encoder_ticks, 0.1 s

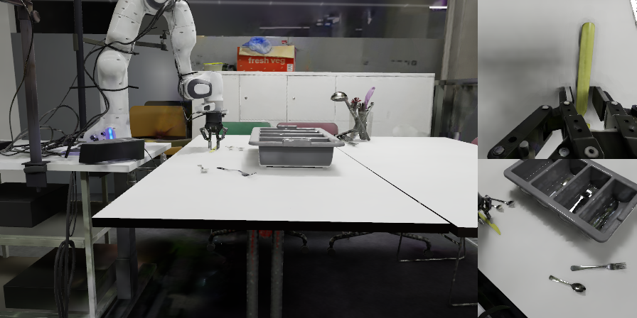R joints 21 19 4 -149 -5 168 121, 385 190 14, 0 0 -100, 100 -2 0, 29. Camera 607 -1456 266, -6 98 -18, 100 6 0
2291,2261,2093,355,1993,3959,3430,29

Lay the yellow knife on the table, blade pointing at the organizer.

2291,2261,2093,355,1993,3959,3430,26
